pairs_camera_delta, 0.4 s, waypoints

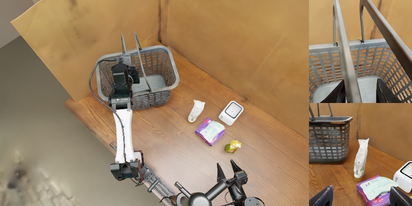R 311 268 868, -24 -85 48, 97 -22 10, 60. L -109 -163 906, 8 -65 76, 99 -1 -11, 29. Camera 1150, -2 -45 -89

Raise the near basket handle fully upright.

R: position x=+0 y=+0 z=+0 rotation rx=-0.1 ry=-0.1 rz=+0.0 | L: position x=+6 y=+8 z=-26 rotation rx=+1.6 ry=-9.8 rz=+4.8 grip=+10
